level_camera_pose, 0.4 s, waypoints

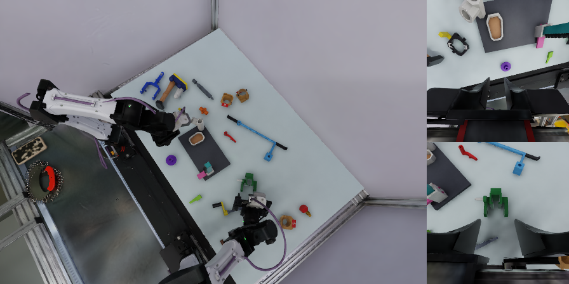R 150 898 1, 13 49 86, 99 -1 -14, 85. L -191 800 231, 35 93 6, 40 -9 -91, 35. Camera 955, 0 97 26, 100 0 0
R537724250513549586599499486085 L452700308535593506540491409035

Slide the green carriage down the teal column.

R537725251512549586599500486085 L450687330556577470537444426035
